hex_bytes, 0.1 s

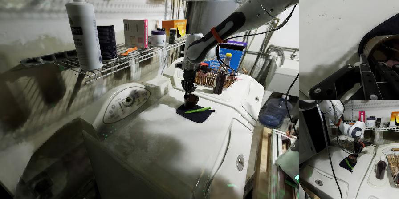R 247 444 774, 4 99 -12, 38 -12 -92, 5. Camera 505, 2 53 85, 100 -3 0

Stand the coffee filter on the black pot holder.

800800800800800800F81
